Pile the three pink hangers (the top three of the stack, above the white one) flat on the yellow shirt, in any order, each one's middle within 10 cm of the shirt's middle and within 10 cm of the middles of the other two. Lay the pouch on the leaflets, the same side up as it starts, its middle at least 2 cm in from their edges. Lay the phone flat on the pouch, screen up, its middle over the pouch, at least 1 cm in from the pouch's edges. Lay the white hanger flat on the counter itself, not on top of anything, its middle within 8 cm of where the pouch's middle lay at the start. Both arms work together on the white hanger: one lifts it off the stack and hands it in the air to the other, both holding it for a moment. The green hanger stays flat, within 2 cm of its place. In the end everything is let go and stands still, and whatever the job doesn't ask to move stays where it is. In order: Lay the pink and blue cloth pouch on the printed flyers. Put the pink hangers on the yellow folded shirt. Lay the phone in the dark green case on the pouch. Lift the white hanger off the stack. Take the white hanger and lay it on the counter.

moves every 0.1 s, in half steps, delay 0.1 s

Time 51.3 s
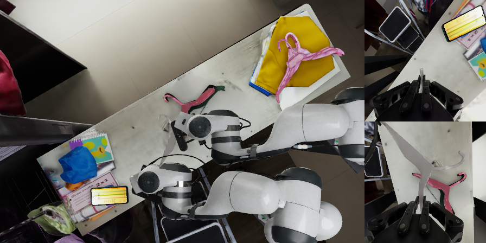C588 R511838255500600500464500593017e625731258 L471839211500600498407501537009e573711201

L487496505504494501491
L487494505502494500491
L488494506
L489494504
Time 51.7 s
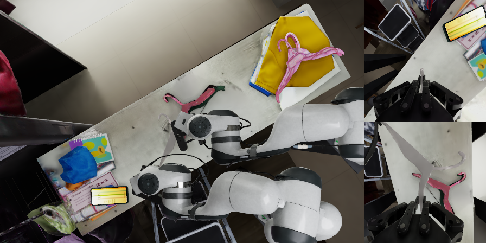C588 R511837255500600500464500593017e625731258 L471839211500600500406501534009e573712201

L491496502
L494498501
R504502499 L496498501
R504504499 L496498499
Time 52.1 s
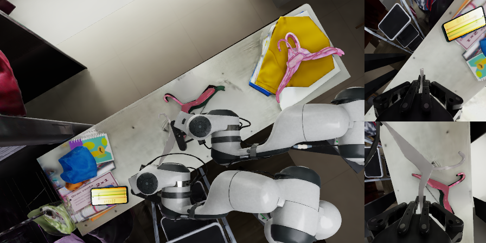C588 R510837255499600500465500593017e625731258 L470839211500600500406501534009e573712202

R504502499
R504502499
R504502499
R504502499
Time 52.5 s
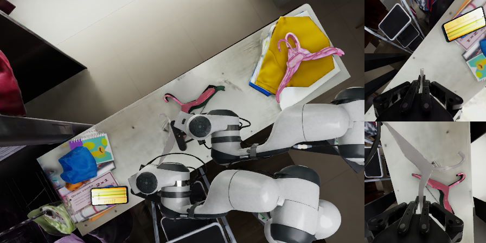C588 R510837255499600500465500593017e625731258 L470839212501600499406501533009e572712202

R504502501
R504502501
R504502501
R504502501
R504502501
R503500503
R503500503
R503500503
R503500503
R503500503
R503500503
R503500503
R503500503
R503500503500500498524
R503500503500500498524
R502500502500500498524
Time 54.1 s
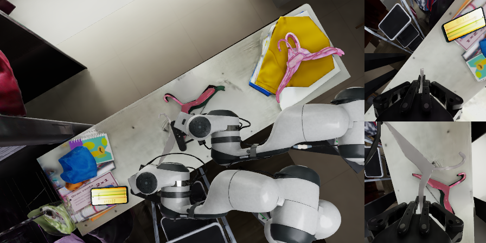C588 R511837255499600499464500593017e625731258 L469839212500600499406501533009e572712202

R493498503502500502514 L504502499
R487494501 L510504500
R487494501 L512506501
R487494501 L512506501
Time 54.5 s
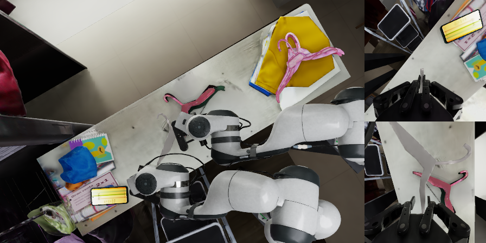C588 R513838255502600500464501593041e625731258 L468838211499600499405500533009e572712202

R489496502 L512506501
R491496502 L510504500
R495498503 L508502500
L506500501
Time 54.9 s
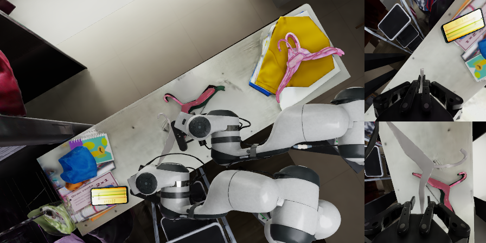C588 R511838255500600500464500593041e625731258 L469839211500600499406500533009e572712202

hold
hold
hold
R500488500
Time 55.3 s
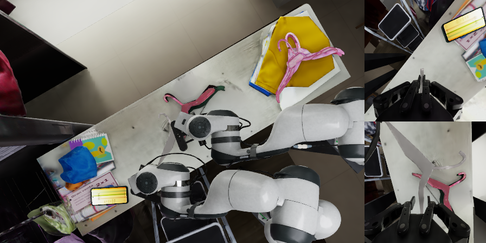C588 R511838255500600500464500593041e625731258 L469839212500600499406500533009e572712202

R500476500
R500444500
R504416499
R521382507500502498515 L496500489
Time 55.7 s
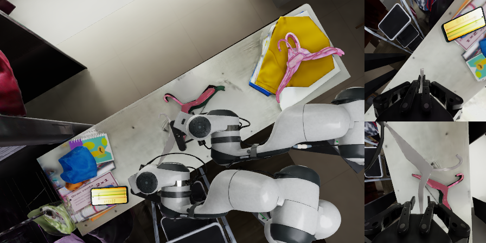C588 R510836255499600500464499593041e625731258 L469839212500600499406500533009e572712202

R536362514499502496515 L492500480
R569370532499500496535 L479506456500504500491
R595388550497500497522 L470512436
R626430568495498497532 L450520403502510500491
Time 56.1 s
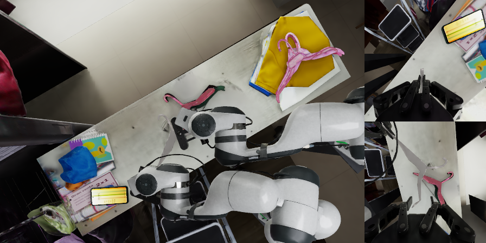C588 R511818258499600502465498594058e630725257 L469839210500600499406500533009e572712202

R654464578495496497519 L437526381502512500491
R656490570493496494512 L425540372502512500491
R644502560492496498500 L416552374502510500491
R611506535492496500500 L424574401502508500491
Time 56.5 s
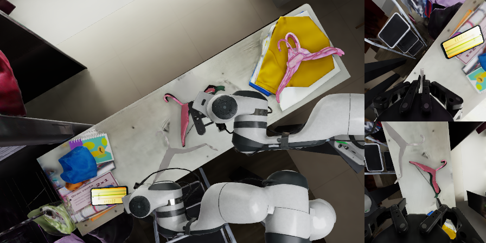C588 R529808273500600503466497594090e645713259 L463840190500600500407500538009e565714198

R582506517494496501500 L432594427500506500491
R551504499494496501500 L449602462
R529504488491496502500 L458602484
R518502486491496502500 L467586499
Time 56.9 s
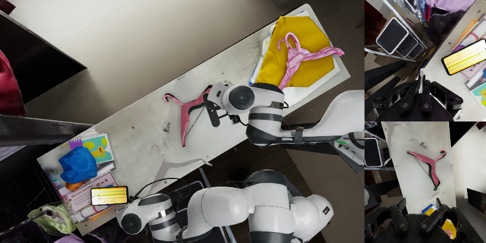C588 R540808278501600504467497594090e654708259 L457850178501600500408501540009e556720198

R511502486491496502500 L472570504
R511502488493496503500 L475556502
R511500488493496503500 L477548501
R512500492494496501500 L478544499
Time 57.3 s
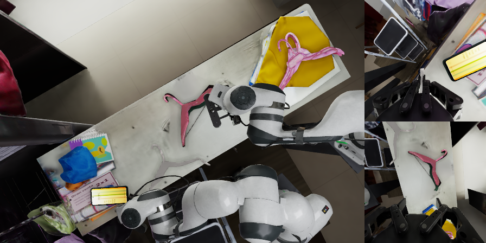C588 R540809277500600503466498594090e654708259 L455858178502600498409503540009e551725201

R509498496 L480544498
R506496499 L480538498
L480532498
L480526499503502503522
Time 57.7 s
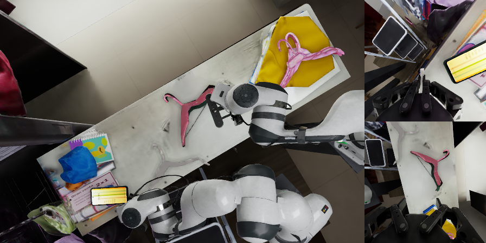C588 R542809277500600500465500594090e656707259 L455861178502600498409502541009e549726201

L480524499503502503522
L482524500503500503522
L484524496503500503513
L491510496
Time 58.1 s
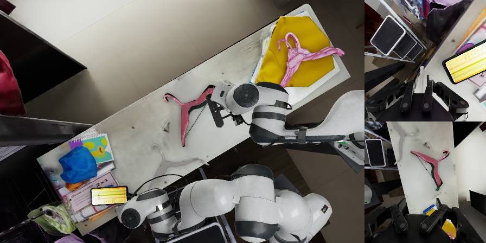C588 R542808277500600500465500594090e656707259 L454862178501600499409501541031e548728201

L494490499
L498452502500500500509
L501418504502500500509
L507376504500500498540
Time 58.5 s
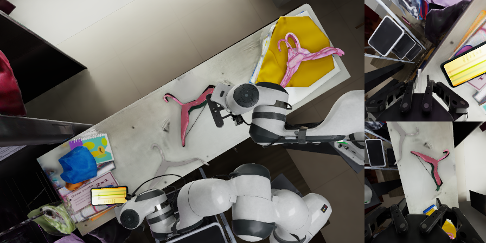C588 R542808277500600500465500594090e656707259 L451862177499600500409500541035e548728201

L518344504501500496540
L525338506501498496540
L531348507501496496537
L536388506501496494523
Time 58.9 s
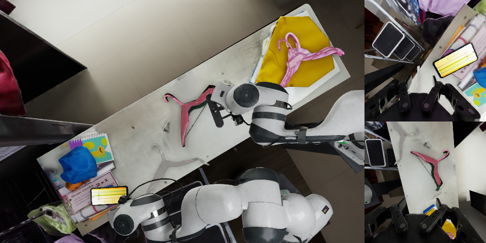C588 R542808277500600500465500594090e656707259 L448844177498600500410498543073e553722199

L536422504499496494511
L533458501497496493500
L531478499495496495500
L530488496495496495500
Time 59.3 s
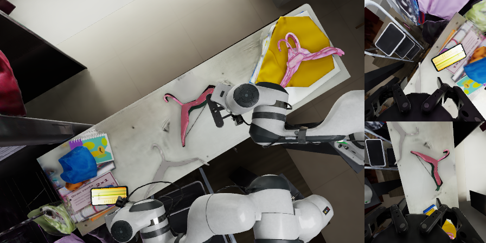C588 R542808277500600500465500594090e656707259 L449833178498600502410497543090e558717195

L528490496495496495500
L528490494495496495500
L528490494495496495500
L525490498497496495500
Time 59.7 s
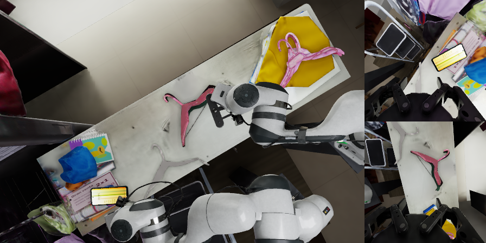C588 R542809277500600500465500594090e656707259 L450833178499600501409499542090e559716195

L520490501
L514492501
L508494500
L504496501
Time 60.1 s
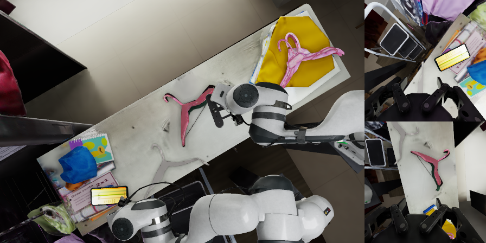C588 R542809276500600500465500594090e656707259 L452832178501600499409501541090e560715194

hold
hold
L496502501
L496502499
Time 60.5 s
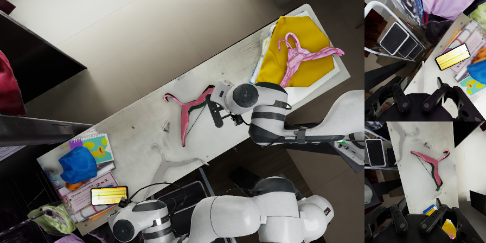C588 R542809276500600500465500594090e656707259 L453831178501600500409500541090e561714193

L496502499
L496502499
L496502499
L496502499
L496502499
L496502499
L496502499
L496502499
L496502499
L496502499
L496502499
L496502499
L496502499
L496502499
L496500499
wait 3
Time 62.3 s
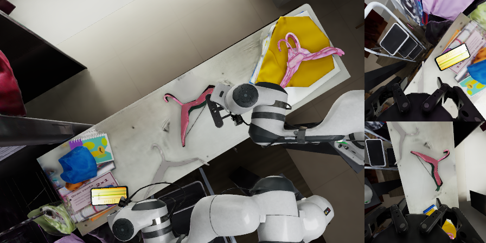C588 R542809276500600500465500594090e656707259 L453831178501600500409501541090e561715194

hold
hold
hold
hold
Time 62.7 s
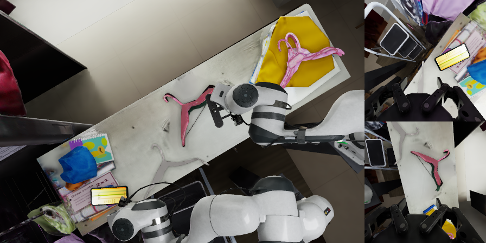C588 R542809276500600500465500594090e656707259 L453831178501600499409501541090e561715194

done
